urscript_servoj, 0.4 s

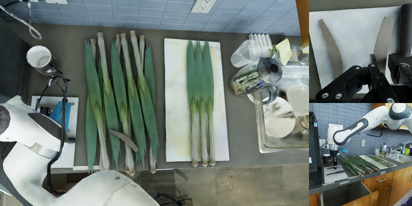R joints 9 41 32 -89 -25 123 -28, 581 392 174, 2 -1 -100, -97 24 -2, 25. Camera 489 141 998, 15 -16 -97, -16 -98 14
servoj([0.1591, 0.7152, 0.5498, -1.5588, -0.4425, 2.1464, -0.4894])
rq_move(181)

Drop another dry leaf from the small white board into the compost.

servoj([0.1248, 0.5547, 0.6060, -1.7840, -0.3804, 2.2055, -0.4364])
rq_move(253)
